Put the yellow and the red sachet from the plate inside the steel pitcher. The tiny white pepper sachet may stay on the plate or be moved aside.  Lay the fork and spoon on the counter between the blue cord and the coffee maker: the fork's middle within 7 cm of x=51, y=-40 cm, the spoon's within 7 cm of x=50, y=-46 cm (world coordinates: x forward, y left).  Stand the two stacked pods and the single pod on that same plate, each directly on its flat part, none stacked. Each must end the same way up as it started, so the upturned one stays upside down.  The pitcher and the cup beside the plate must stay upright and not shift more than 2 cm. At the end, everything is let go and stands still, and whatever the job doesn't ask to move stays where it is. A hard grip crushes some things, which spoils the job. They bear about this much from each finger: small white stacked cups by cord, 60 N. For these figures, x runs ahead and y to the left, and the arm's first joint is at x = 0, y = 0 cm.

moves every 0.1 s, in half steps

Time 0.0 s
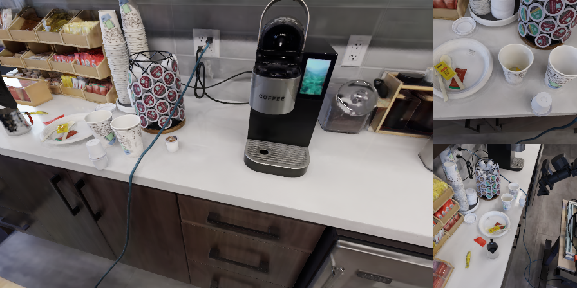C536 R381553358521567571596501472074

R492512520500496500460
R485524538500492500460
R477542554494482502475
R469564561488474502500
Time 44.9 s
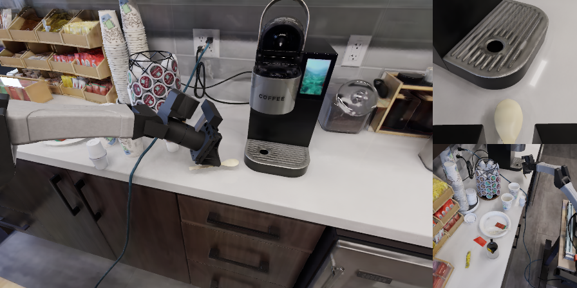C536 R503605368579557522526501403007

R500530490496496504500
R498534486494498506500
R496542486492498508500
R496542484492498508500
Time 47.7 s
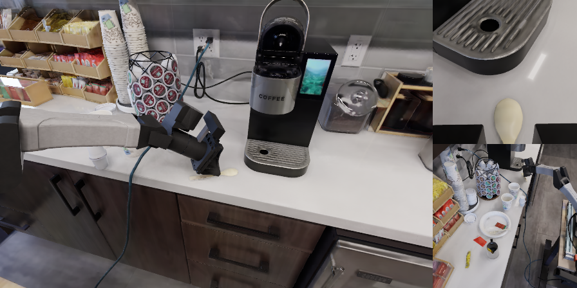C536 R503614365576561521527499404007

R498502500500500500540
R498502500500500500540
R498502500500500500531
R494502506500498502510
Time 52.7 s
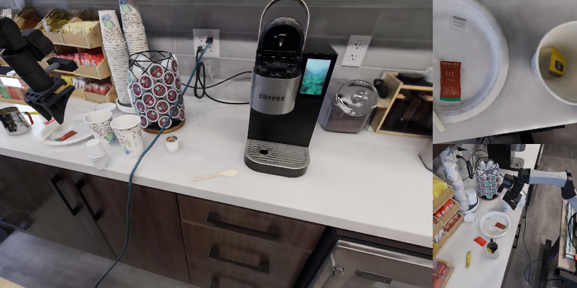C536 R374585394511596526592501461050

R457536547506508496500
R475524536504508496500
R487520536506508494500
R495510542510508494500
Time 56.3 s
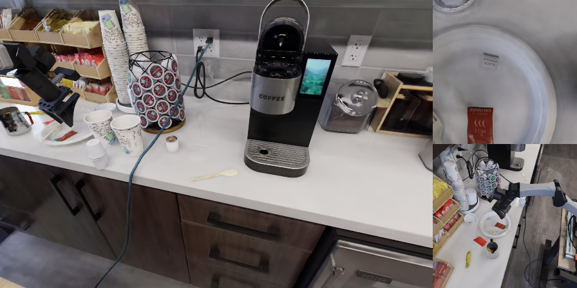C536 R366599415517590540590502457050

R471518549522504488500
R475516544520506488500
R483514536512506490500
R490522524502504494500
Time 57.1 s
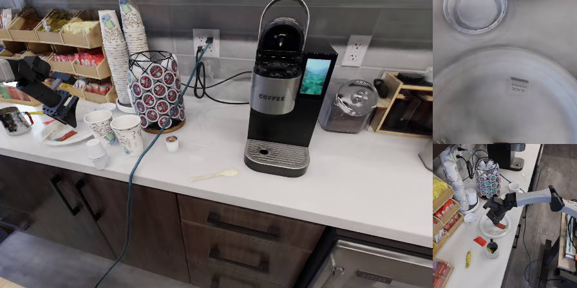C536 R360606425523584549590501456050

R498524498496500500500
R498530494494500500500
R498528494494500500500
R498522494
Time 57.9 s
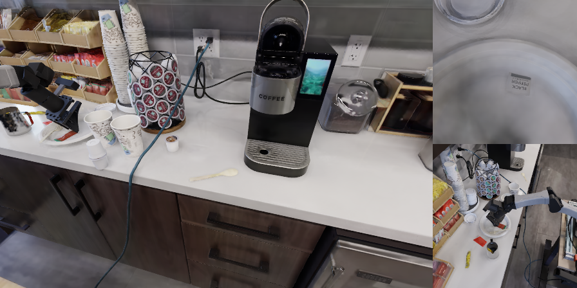C536 R360612425523585547590500456050

R498514492
R498516492
R498510492
R498508492
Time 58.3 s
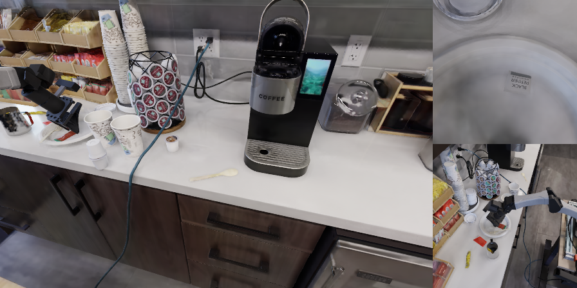C536 R360613425523586546590500456050

R498508492
R498508492
R498508492
R498508492
R498506492
R498506494
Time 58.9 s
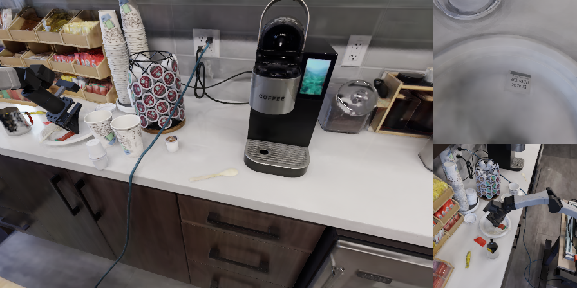C536 R360613425523586546590499456050

R498506494
R498504494
R498504494
R498504494
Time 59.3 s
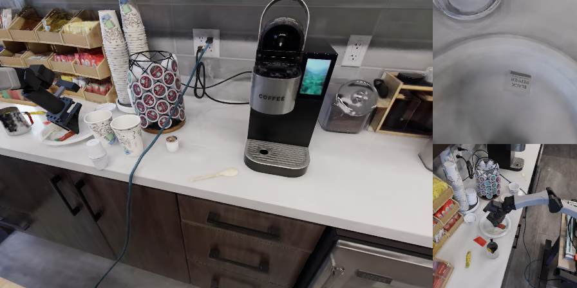C536 R360613425524586546590499455050

R498504494
R498504494
R498504496
R500504496
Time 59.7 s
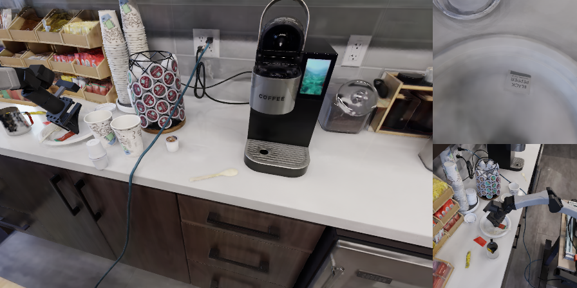C536 R360613425524586546589500455050

R500504498
R500504498
R500504498
R498504498
hold
R500502498498500500495
R500502500498500500495
R500502502498500500490
R502502506500500500490
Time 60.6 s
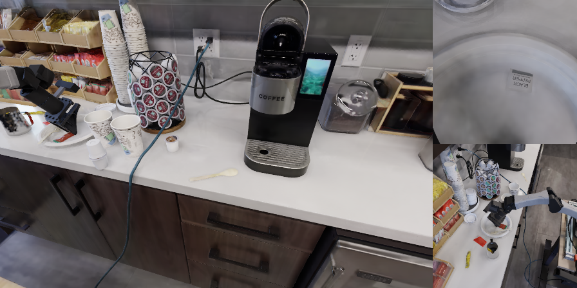C536 R360613423523587544589499455039

R502502510502500500495
R504502510504500498490
R504502510504500498495
R504502508502500498490
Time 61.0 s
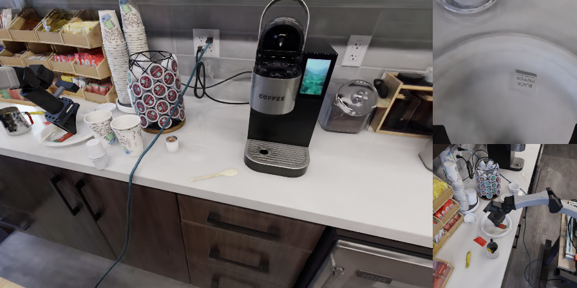C536 R360613424523587544590499455034

R504502504502500498495
R504502504502500498495
R504502500500500500495
R502504496498500500505
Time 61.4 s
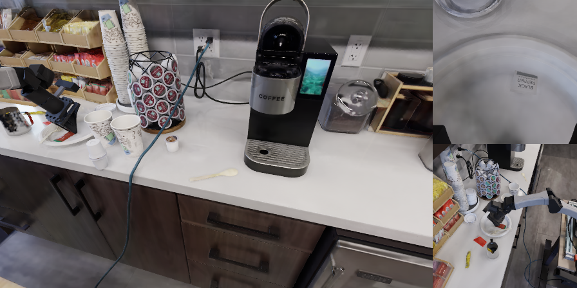C536 R360613425523586545590499456034

R502502496
R502502496
R502502496
R502502496
R502502496
R502502496
R502470502504500500500
R502438508512500500500
R500410512516500500500
R500384514522500500500
R490358518530492497500
R478334524540484493500
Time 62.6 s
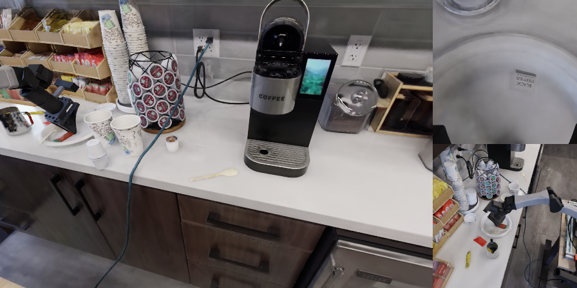C536 R360612424523585547590499457034

R479340528538486493500
R480358522530490495500
R466372519534484495500
R454378519540480493500
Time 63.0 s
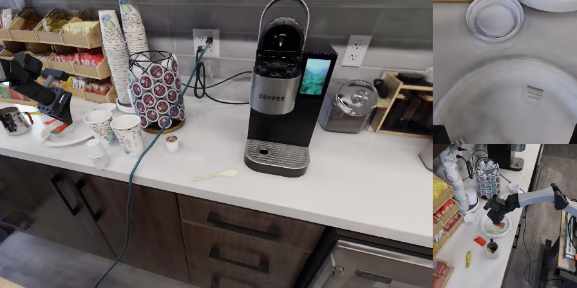C536 R357604427522579558593501464034

R440370513542472489500
R428358513546468489500
R448366511538476493500
R452370507538476495500
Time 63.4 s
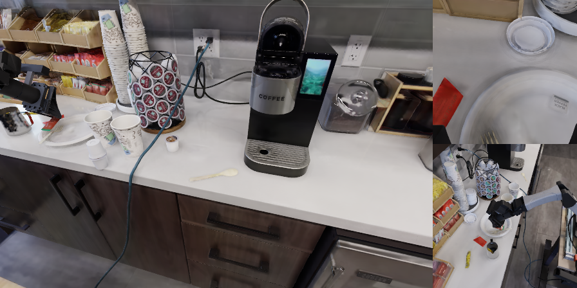C536 R348598428516568571597501477034

R450372511544472495500
R440372509548468495500
R426368507550462497500
R420364507550460499500
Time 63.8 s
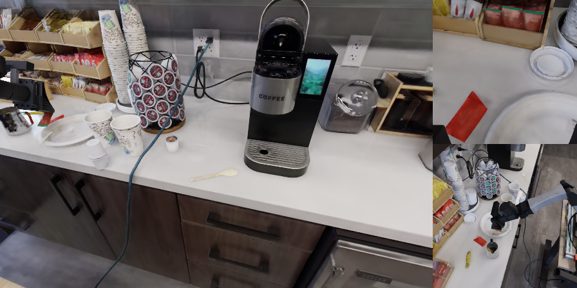C536 R341592430507553585600501491034

R422364505550460499500
R424364505550460501500
R422366503550460503500
R416366502550460505500
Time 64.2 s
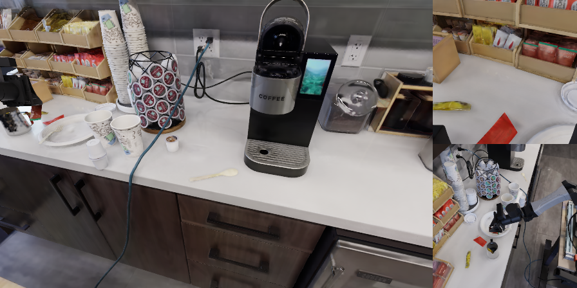C536 R331586432490534594600501510034

R410366500550460507500
R402366500546462509500
R398372500542464509500
R396388500532474507500
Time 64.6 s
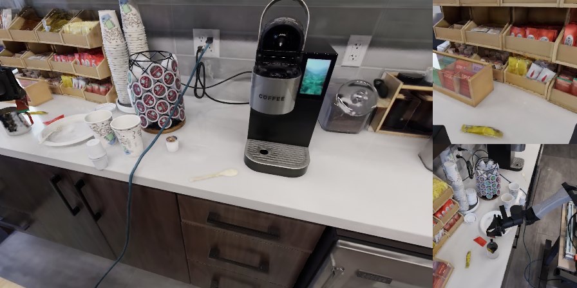C536 R318577434474516595596501526034

R398404502522482504500
R412420508516490504500
R428428513516496506500
R460444511516500506500
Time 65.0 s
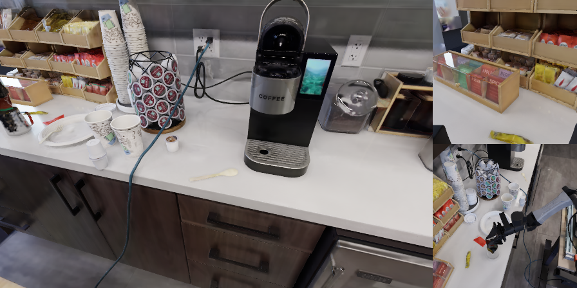C536 R304576433466514593594500534034

R480456512514502506500
R492462510516504506500
R494470506514502506500
R496494498510502504500
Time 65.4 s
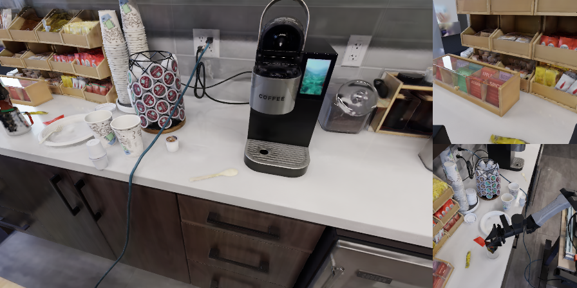C536 R304577434467510594594500533034

R496518494506500504500
R494516494
R494512496
R494494498508500504500
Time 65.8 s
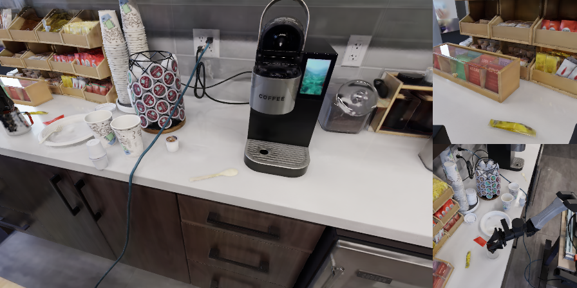C536 R304587432467511594594500533034

R492484500510500504500
R494484500508500504500
R492480500508500504500
R492478502508500504500
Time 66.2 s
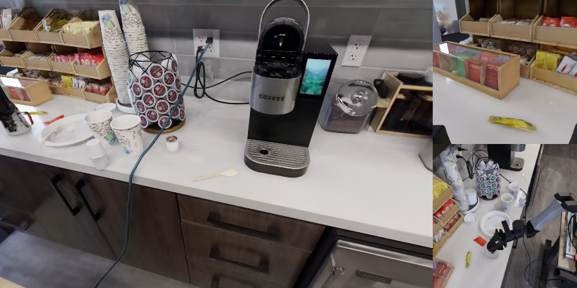C536 R304590432467510594594500533034

R492478502508500504500
R492484500506500504500
R494490500
R494494498
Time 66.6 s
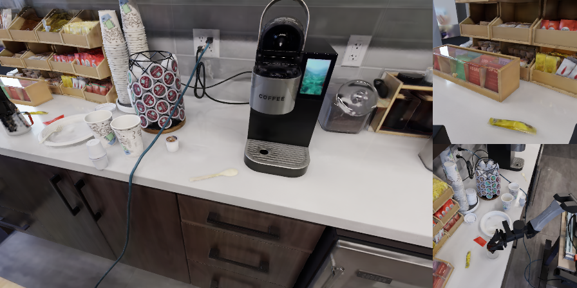C536 R304590432467507594594500533034

R492492498
R492492498
R494492500
R492492500
R492492500
R494492500
R494492500
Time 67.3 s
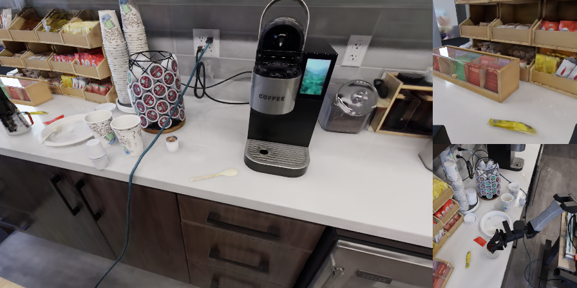C536 R304590432468507594595500533034

R494492500
R494492500
R494492500
R496492500
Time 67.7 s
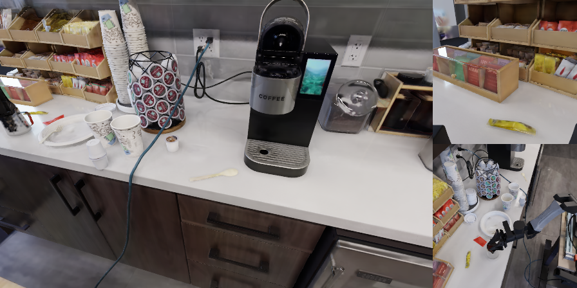C536 R304590432468507595595500532034

R496492500
R496492500
R496492500
R496492500
R496492500
R496492500
R496494500
R498494500
R496494500500500500515
R496494500500500500515
R498494500502500500510
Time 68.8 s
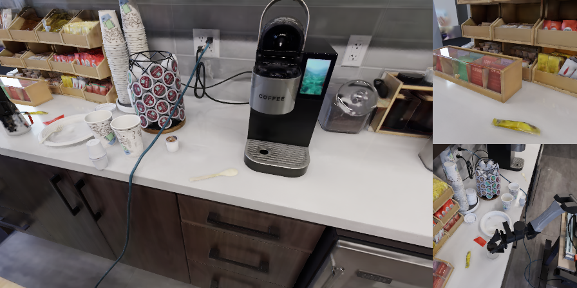C536 R302590431467507594594500533050

R510494504
R510494504
R510496504
R510494504
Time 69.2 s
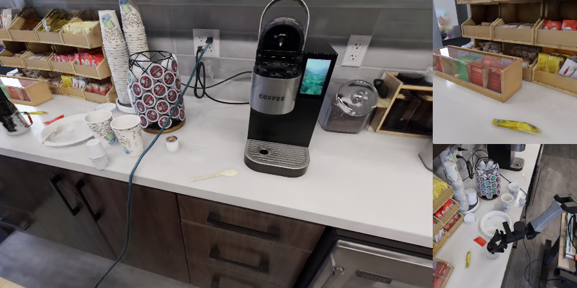C536 R302590431467507594594500533048

R508496502
R506496502
R504476502504500500500
R504456502508500502500
R502426500514500504500
R502396498518500506500
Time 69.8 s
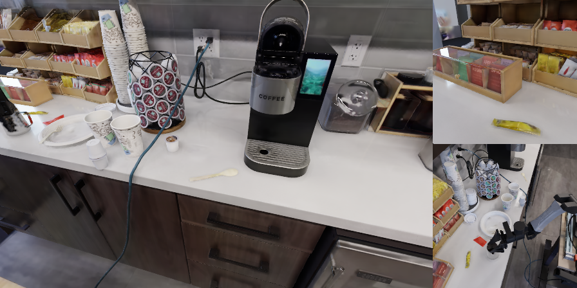C536 R302589431467507594594500533048

R508390496516500504500
R514394492510500502500
R526418484500502500500
R538442481494504498500
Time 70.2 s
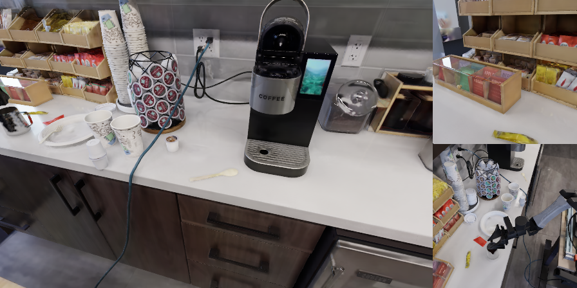C536 R304580430467508594595500533048

R553462473482506494500
R563478465472508489500
R563480463470508489500
R559478467472508491500
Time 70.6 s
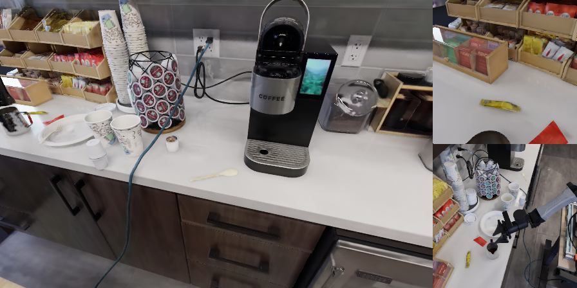C536 R314583423473532591596501528048

R553476473472508491500
R550470479474508492500
R548456489478508494500
R548446495482508494500
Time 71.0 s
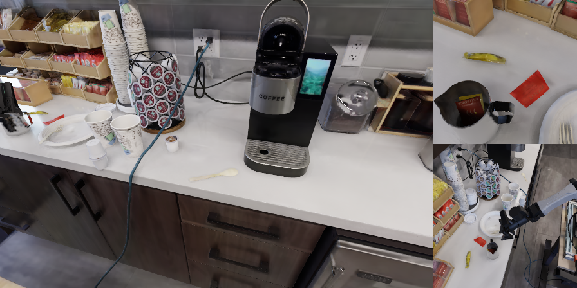C536 R323591415480559578597501524048

R550448497482508494500
R550460495480508494500
R554482491480508494500
R554500493482506496500
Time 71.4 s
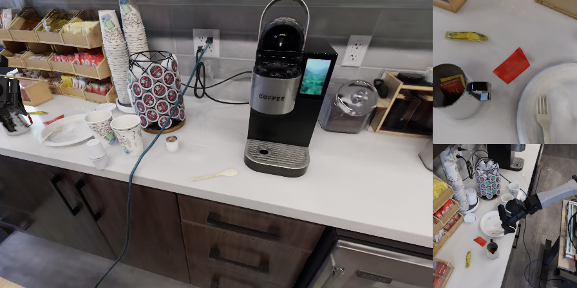C536 R332588410487573568598501518048

R540510499488502496500
R532518503
R526520502
R524524496
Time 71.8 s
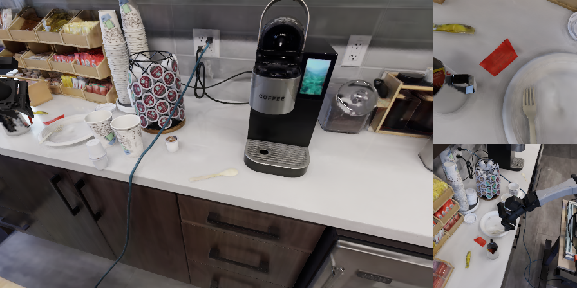C536 R337590410488575565599501517048

R526530486
R520516488
R514504494
R512498496
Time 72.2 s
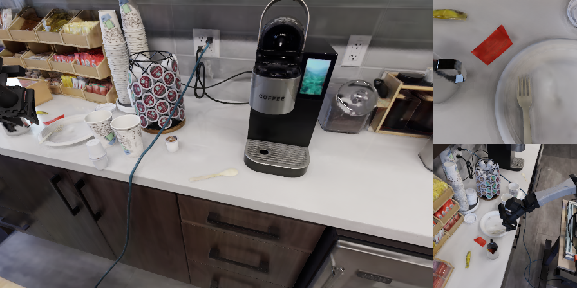C536 R340596407488577563599501517048

R514498494
R516494494
R518490496506498498500
R516486496506498498500
